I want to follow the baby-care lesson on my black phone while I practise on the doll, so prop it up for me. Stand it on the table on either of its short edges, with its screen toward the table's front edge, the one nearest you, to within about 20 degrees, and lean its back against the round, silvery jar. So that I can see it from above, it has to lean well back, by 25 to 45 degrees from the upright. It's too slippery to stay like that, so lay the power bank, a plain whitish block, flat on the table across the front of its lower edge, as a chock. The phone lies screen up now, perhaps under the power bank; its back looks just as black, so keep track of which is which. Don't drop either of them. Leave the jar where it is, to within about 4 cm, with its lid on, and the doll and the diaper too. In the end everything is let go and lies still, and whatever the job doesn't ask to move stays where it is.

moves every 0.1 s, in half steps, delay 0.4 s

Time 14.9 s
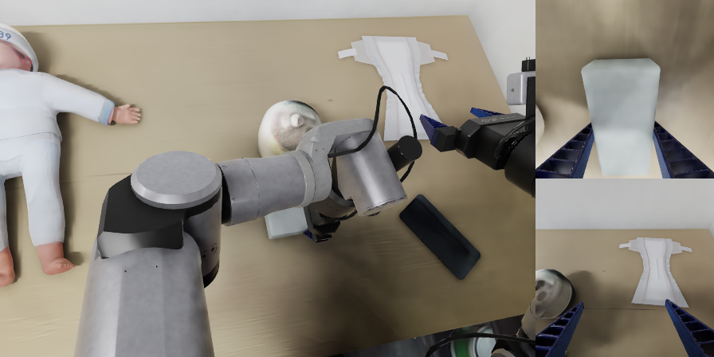C568 R598622326482558580597499523104e615619222 L546677290500600500520500402066e491590264

R530536454475488486500 L500440500
R527528466481492488500 L500446504
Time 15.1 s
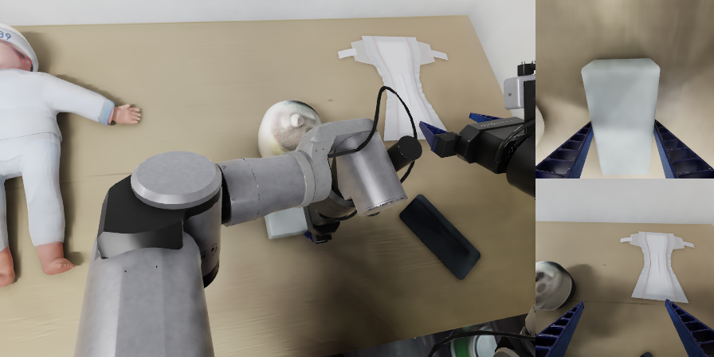C568 R599625322481563575597498526104e617618222 L546677290500600500519500402081e491590264

R522522474485494491500e550478506 L494448502502498498500
R523526468481492490500e562472507 L486438499502494498500
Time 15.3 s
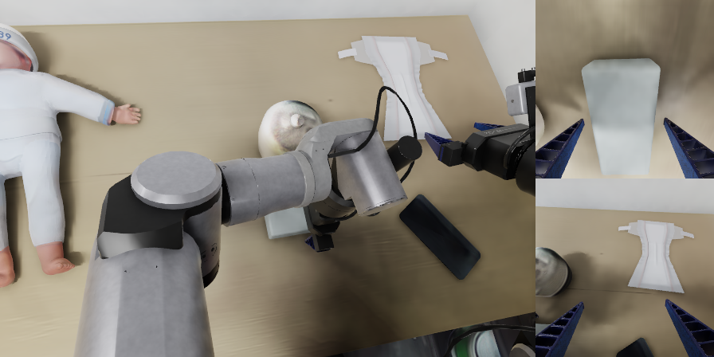C568 R602627319482568571596497528104e624617223 L546676289500600500519500402102e491589265

R527532462479490488500 L486426505502492498500
R518520477487494493500 L492452503
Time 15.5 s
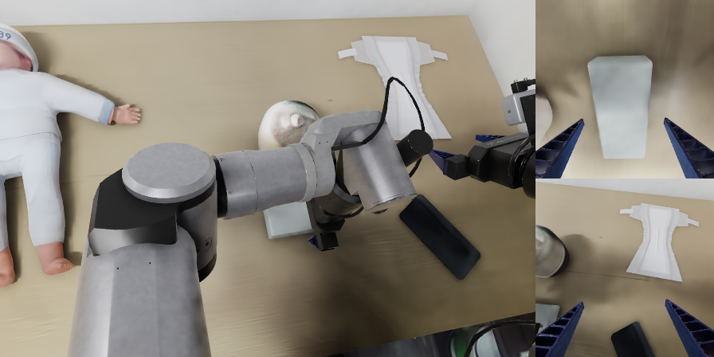C568 R605631314482575564594495532104e630615224 L546671289500600500519500402102e490588266

R518518477487496493500e544474504 L474464504502492496500
R523524468483494491500e558464505 L450462500502484494500e432470498
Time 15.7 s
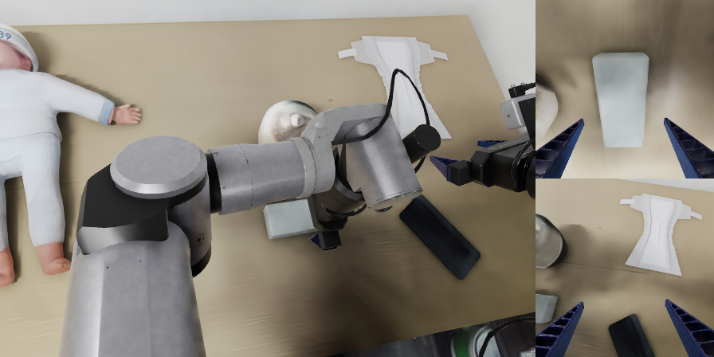C568 R607633312483579559593494535104e634613224 L545665289501600500521500402102e488586267

R529530462479490488500 L438456503504482494500e422462494
R516522475487494493500 L464472501504492496500
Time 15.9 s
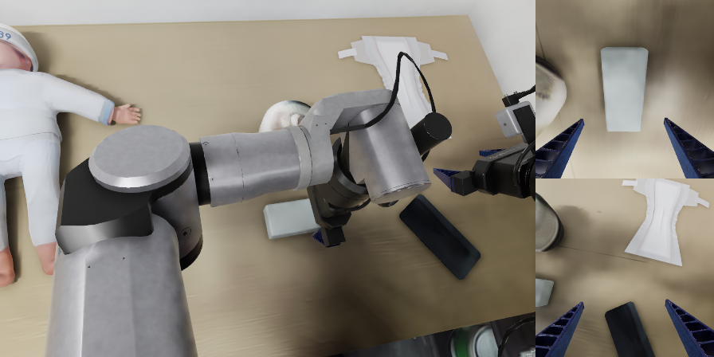C568 R609636308484583553592493538104e639610225 L544659289501600501523501403102e485583267

R516520479489494493500e536470505 L460486499502490496500
R521526470483492491500e548460508 L440490499502484494500
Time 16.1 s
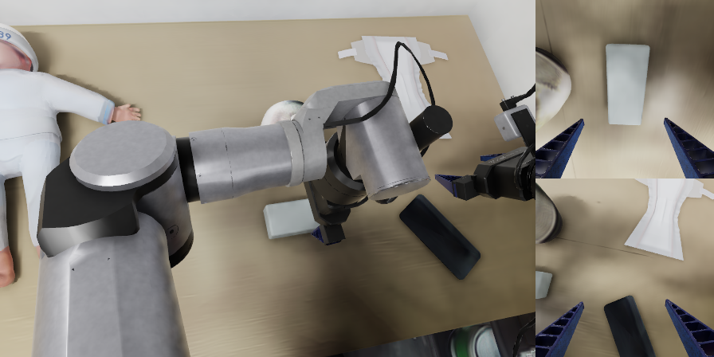C568 R611638306486586549591493540104e643608225 L540655290503600502527501404102e481581268

R529534462479492488500 L426488502502482494500
R516522475487494493500 L454492498500490494500
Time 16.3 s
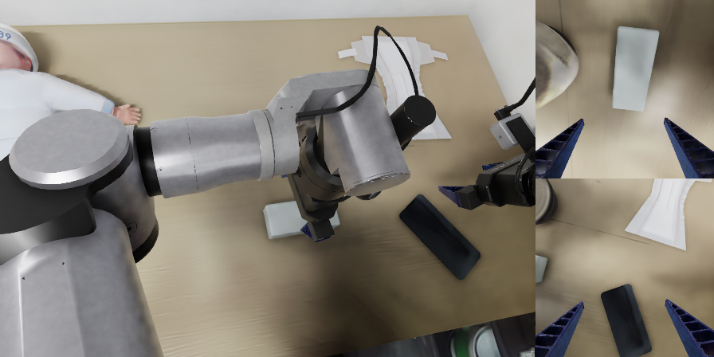C568 R614640302487590542590492543104e647605226 L535652290504600504532502405102e474578267

R516522477487494493500e529468510 L454492498502488494500
R520530472481492490500e535458517 L440490499502484494500
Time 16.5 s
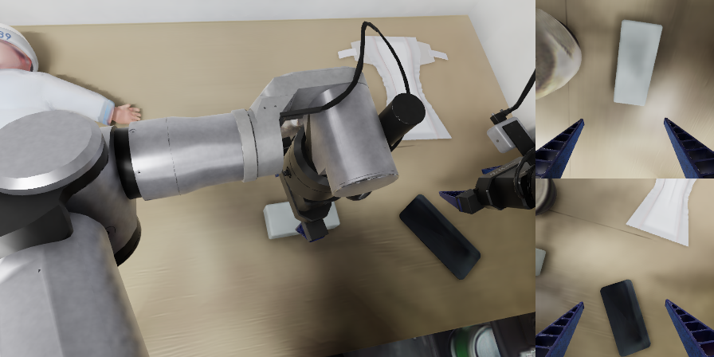C568 R615642300489592538588492546104e650602226 L530650290506600505536502407102e469577265

R527536468479492488500 L426488500502482494500
R514524479487494493500 L454492500502490496500
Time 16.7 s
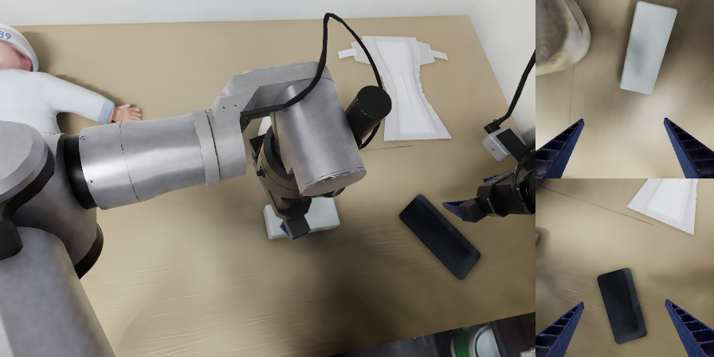C568 R618645296491594532587492549104e653599227 L524649290507600506542502409102e462576262

R514528479487494493500e519472518 L454492500502490496500
R516536477483492491500e520466526 L442490501502486494500
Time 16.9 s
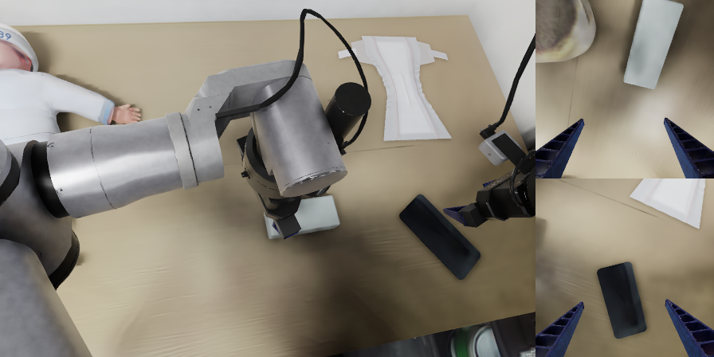C568 R619648294493596526586492551104e656597228 L519649290509599507546502411102e457575259

R522542472479492488500 L424490502502480494500
R512528481487494493500 L452492498502488496500
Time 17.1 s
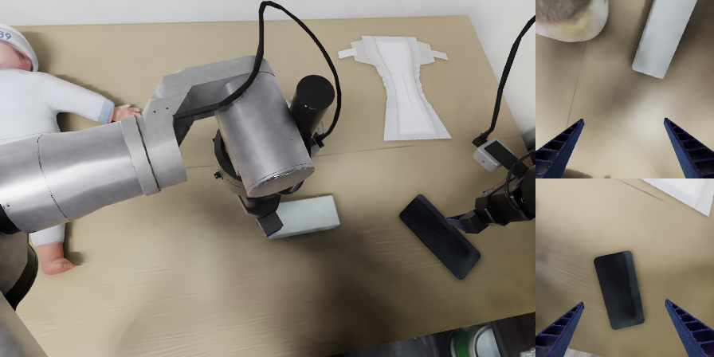C568 R621651291496598520584493554104e658594229 L512648290511599509551502414102e451573255

R509532487487494493500e502482526 L452492498502488498500
R509542487483492491500e497482540 L442490499502486494500
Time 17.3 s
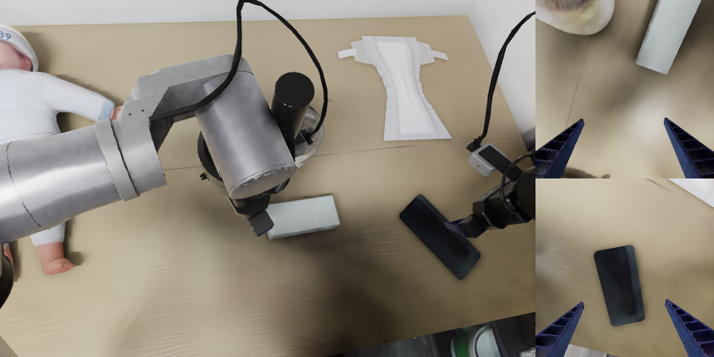C568 R623654289498599515582493556104e659592231 L507647291512599510554502416102e447571251

R515546485479492488500 L428490502502484494500
R507532489485496493500 L450492500502488496500
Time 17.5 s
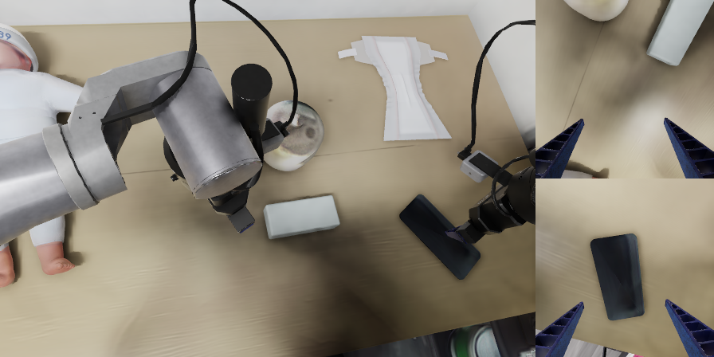C568 R625658287501600509581494559104e659590233 L500646291513598512560502420102e442568246

R502526494488496495500 L460494501502490498500
R502526498490496495500e491490531 L462494499502490496500
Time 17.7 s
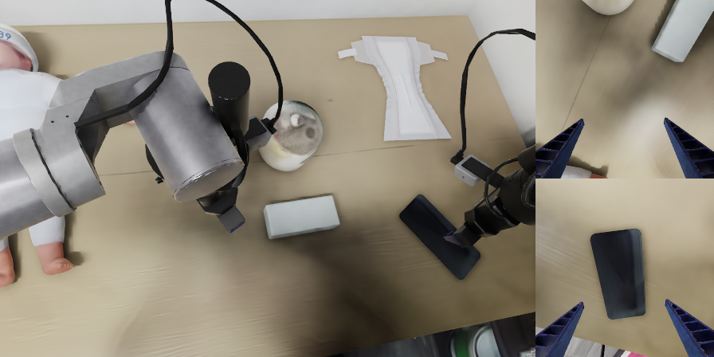C568 R625661285503600504579495561104e659589236 L496645291514598513563502422102e439566242

R500526498490496495500e493484534 L462494501502492498500
R506520500493496493500 L468496499500494498500
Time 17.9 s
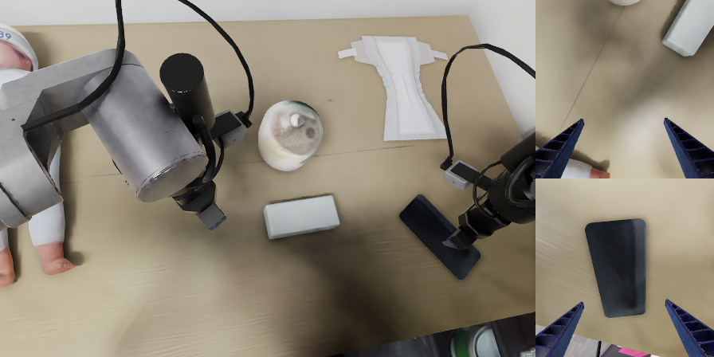C568 R626665284507600497577497563104e658589239 L489644291515598515567501426102e435563238

R502516500494498496500 L476496500500494498500
R500514500494498498500 L478496500502494500500
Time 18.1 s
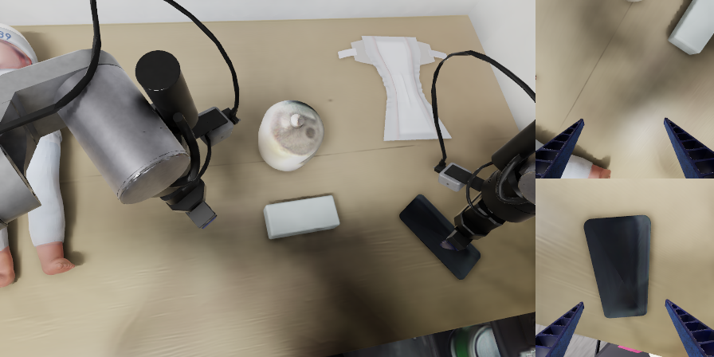C568 R626668283508599493576498565104e656589241 L486644291516597517569501428102e433560235

R502510500e496488520 L484496501
R502510498496498498500e500484520 L486498501500496498500
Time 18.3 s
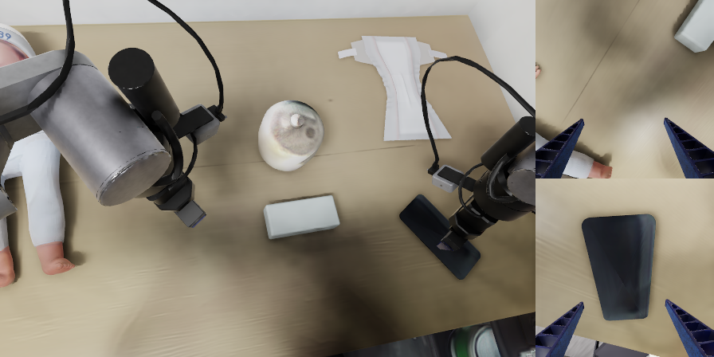C568 R627671283510599490575498566104e656588244 L482643291517597517571501430102e432558232

R504508498 L488498501
R500508498496498498500 L486496501500496500500
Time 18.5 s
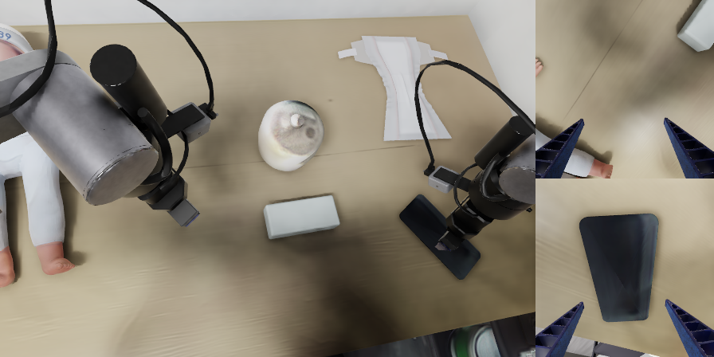C568 R627672283512599488575499566104e654588246 L480643291517597518572501431102e431557231

R498508500 L486496501
R500506500 L490498499
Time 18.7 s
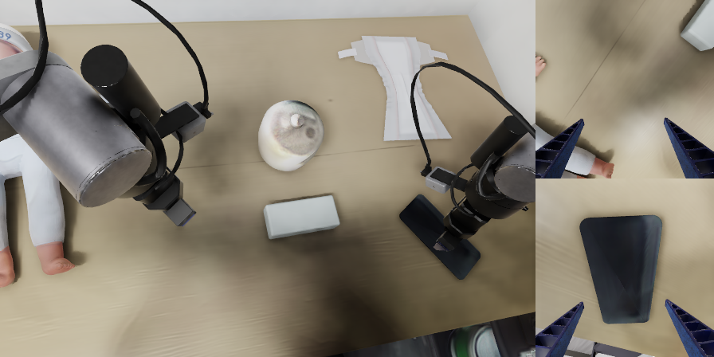C568 R627673283512598487574500567104e654588247 L479643291517597519573501432102e431556230

Re499488512 L494498500
Re501488512
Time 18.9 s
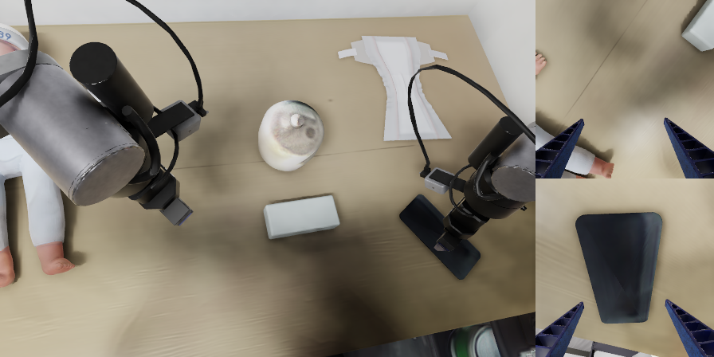C568 R627674283513598486574500567104e654587248 L478643291517597519574500433102e431556229

hold
hold
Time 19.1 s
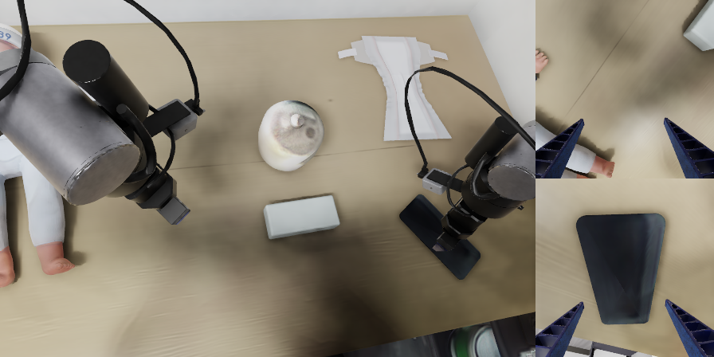C568 R627675283514598485574500567104e653587249 L476642291517597519574500433102e430555229

hold
hold
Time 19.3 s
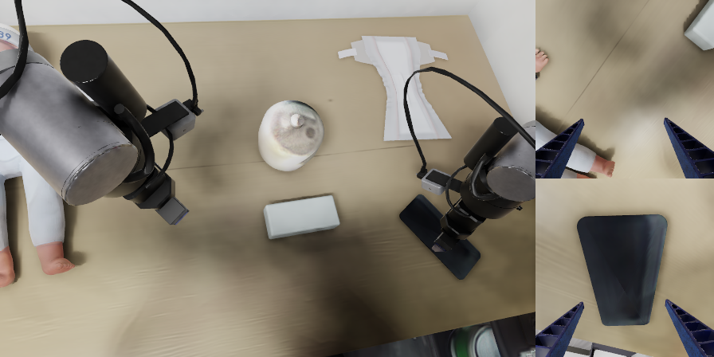C568 R627675283513598485574500568104e653586250 L476642291517597519575500433102e430555229

hold
R500504500498500500500
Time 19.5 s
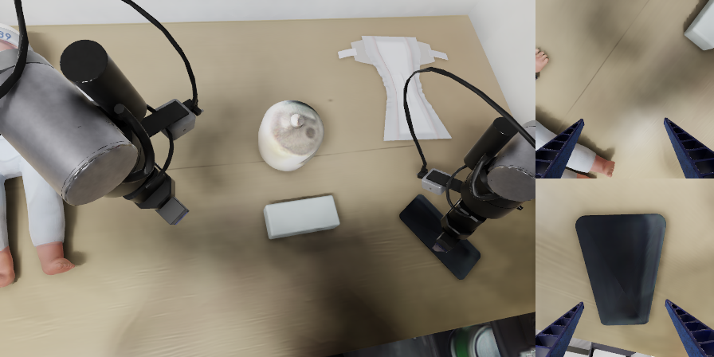C568 R627675283514598485574500568104e654586250 L476642291517597519575500433102e430555229

R500510498
R498512498
R500512498498500498500
R500512498
R500510498e499492508
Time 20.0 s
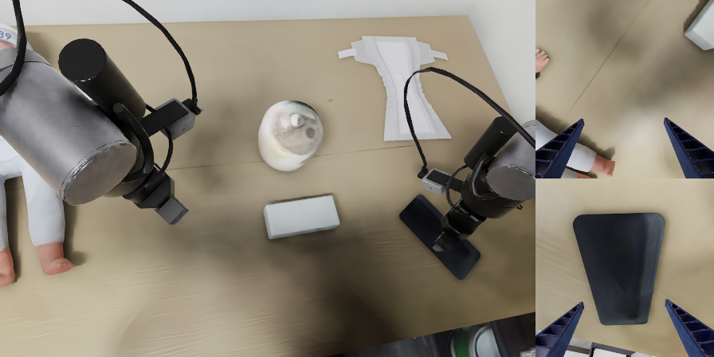C568 R627675283514598485574500567104e653586250 L476642291517597519575500433102e430555228

R500512500e501490508
R504508500
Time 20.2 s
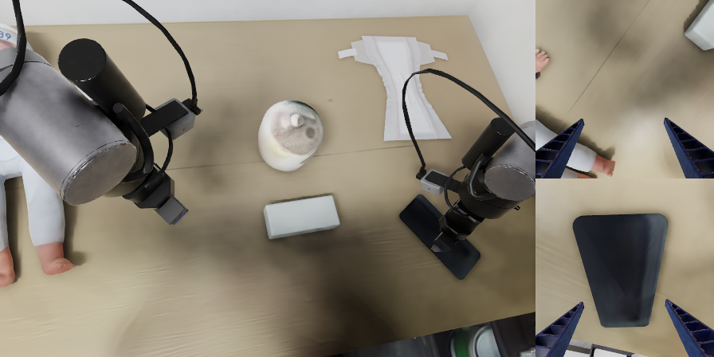C568 R627677283514598484574500567104e653587250 L476642291517597519575500433102e430555228

R500508500
R498508500
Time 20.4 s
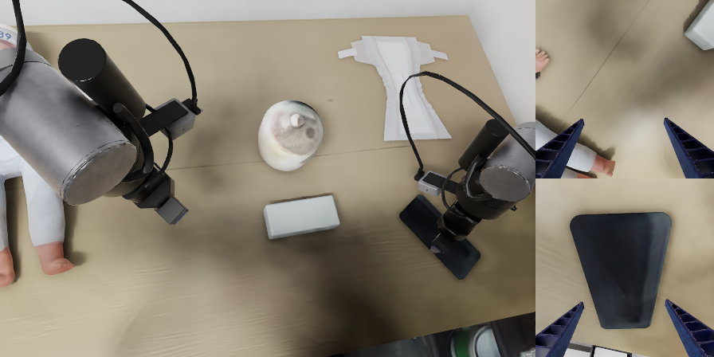C568 R627678282514598484574500567104e652587251 L476642291517597519575500433102e430555228

R498508500
R500508502
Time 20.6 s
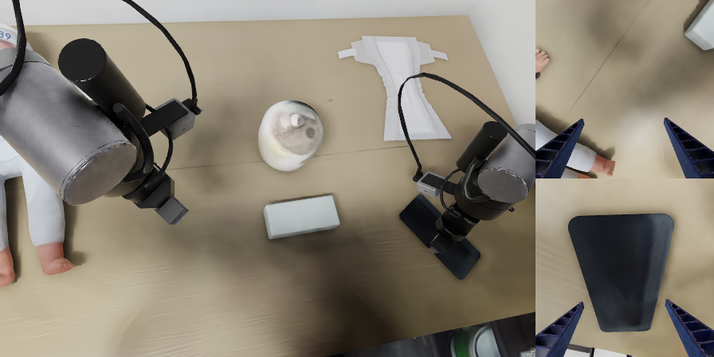C568 R627679282515598484574500567104e652586252 L476642291517597519575500433102e430555228

R500508500
R500508500
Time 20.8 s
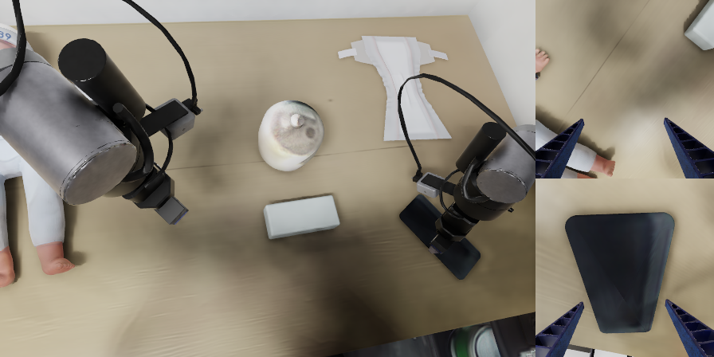C568 R627679282515598484574500567104e652586252 L476642291517597519575500433102e430555228

R500508500
R500500500
